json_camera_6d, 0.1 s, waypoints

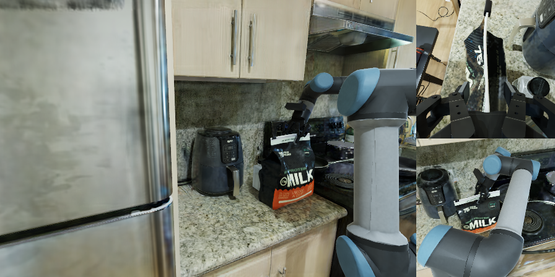R 393 6 955, -42 90 -8, -53 -18 83, 49. Camera 516, 0 -98 -22
{"arm": {"position": [0.393, 0.006, 0.955], "rotation": [-0.737, -0.389, -0.553, -0.529, -0.177, 0.830], "gripper": 0.049}}

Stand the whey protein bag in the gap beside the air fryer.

{"arm": {"position": [0.392, 0.005, 0.953], "rotation": [-0.737, -0.389, -0.553, -0.528, -0.180, 0.830], "gripper": 0.000}}
